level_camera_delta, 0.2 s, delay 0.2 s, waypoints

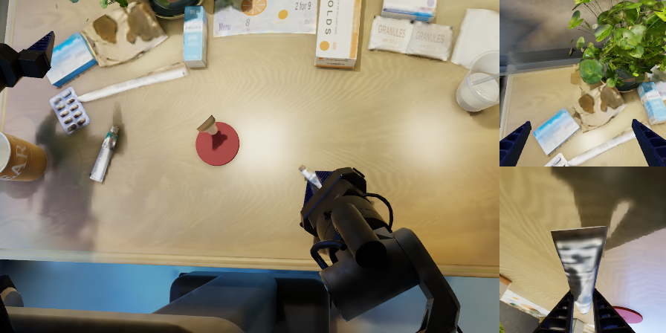R 11 789 80, -18 87 45, -64 25 -73, 20. L -432 582 288, 11 59 80, 99 1 -14, 103. Camera 846, -13 98 13, 99 13 0

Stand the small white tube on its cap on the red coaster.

R492500501506483495495
